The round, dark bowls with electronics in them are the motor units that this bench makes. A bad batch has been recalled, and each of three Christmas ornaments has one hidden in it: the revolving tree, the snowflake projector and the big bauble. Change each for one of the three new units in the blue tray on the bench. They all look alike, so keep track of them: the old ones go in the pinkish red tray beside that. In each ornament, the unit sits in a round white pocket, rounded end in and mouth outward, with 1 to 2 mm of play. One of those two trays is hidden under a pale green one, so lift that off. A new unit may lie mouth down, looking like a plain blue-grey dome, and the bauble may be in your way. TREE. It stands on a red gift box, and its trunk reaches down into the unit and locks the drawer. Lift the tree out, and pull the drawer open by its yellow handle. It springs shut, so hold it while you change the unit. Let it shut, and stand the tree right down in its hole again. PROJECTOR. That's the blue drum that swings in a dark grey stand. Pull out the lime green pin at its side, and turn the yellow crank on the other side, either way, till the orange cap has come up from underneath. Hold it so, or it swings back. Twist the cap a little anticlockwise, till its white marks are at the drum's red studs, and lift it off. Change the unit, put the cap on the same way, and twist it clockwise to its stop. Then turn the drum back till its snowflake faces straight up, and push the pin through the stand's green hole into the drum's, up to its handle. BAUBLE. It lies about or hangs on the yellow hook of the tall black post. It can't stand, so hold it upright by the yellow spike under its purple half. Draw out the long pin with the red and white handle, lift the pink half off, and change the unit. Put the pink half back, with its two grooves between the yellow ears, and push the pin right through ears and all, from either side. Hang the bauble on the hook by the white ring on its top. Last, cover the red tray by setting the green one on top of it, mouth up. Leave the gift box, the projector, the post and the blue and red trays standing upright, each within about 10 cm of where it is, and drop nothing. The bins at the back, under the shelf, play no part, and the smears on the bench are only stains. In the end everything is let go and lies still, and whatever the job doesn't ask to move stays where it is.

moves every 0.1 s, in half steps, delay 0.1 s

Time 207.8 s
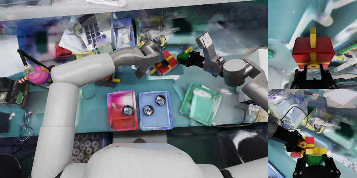C574 R561673342453565560579500562050e634608236 L543693346541586530440501580036e450611288

L493510496
L493514496498498503490
L492516493498500503490
L492516493495500504490
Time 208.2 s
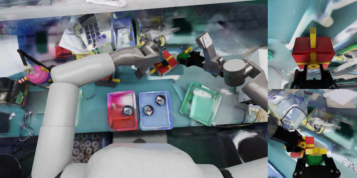C574 R561673342453565560579500562050e634608236 L543694346541586530440501580036e450611288

L493516492e499518497
L492516493e497520498
L495514493
L495514493496500502490
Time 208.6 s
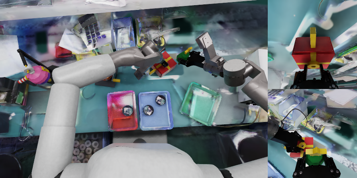C574 R561673342453565560579500562050e634608236 L542696345540587529440501580036e450613288

L493514492
L493514492
L493514492496500502490
L494514494
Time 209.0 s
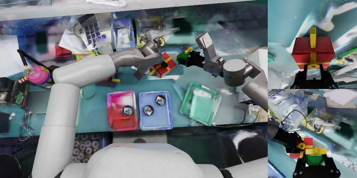C574 R561673342453565560579500562050e634608236 L542697344539588528440501580036e450614288

L494516494
L497518494
L497518494
L499518495
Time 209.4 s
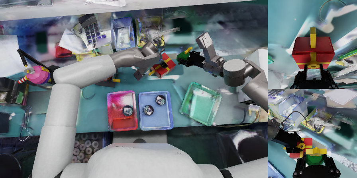C574 R561673342453565560579500562050e634608236 L541698344539588527440502580036e450615288

L499518495e501520498
L497516494e499520497
L498510492
L500500500500500500490
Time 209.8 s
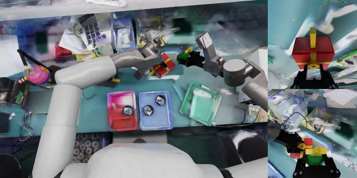C574 R561673342453565560579500562050e634608236 L541699345539588528440501580036e450616288

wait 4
L499504497
L501506498
L501506498500500500514
L499506497500500500513
L498506496497500501510
